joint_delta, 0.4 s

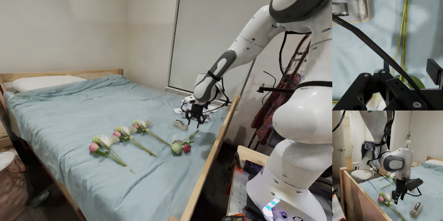R joints -46 16 14 -140 -10 156 -116, 416 -248 113, 0 0 -100, -100 -5 0, 59. Camera 192 477 537, 48 -77 -42, -82 -57 10

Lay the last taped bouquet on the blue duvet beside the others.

R565633429525441610595501
